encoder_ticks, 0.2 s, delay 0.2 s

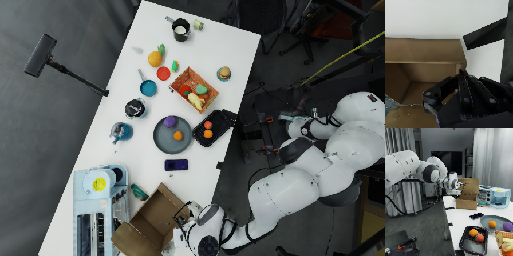R joints 14 64 17 -59 -16 145 -9, 790 376 107, 33 24 -91, -63 78 -2, 5. Camera 668 -52 886, -2 -10 -99, -98 18 0
2209,2781,2245,1382,1871,3701,1944,5

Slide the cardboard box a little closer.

2197,2618,2230,1101,1857,3813,2015,0
